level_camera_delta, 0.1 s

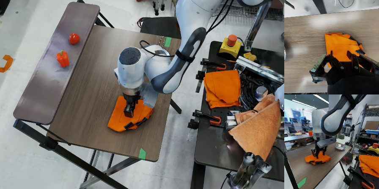R -32 1158 674, 1 100 1, -28 1 -96, 62. Camera 1173, 0 84 54, 100 0 0

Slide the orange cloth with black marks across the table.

R528503549499498501501
